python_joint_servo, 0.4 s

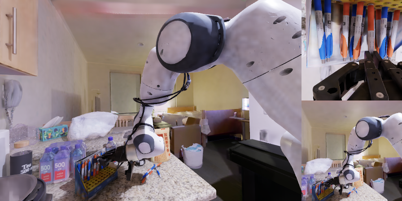R joints 23 31 -27 -120 132 115 -149, 711 118 131, 73 65 -23, -67 74 -5, 8. Camera 113 326 417, 70 -71 1, -71 -70 -2
arm.servo_j([0.410, 0.543, -0.464, -2.096, 2.296, 2.010, -2.601])
arm.gripper.move(0.008)

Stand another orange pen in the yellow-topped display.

arm.servo_j([0.425, 0.557, -0.483, -2.090, 2.305, 1.996, -2.602])
arm.gripper.move(0.000)
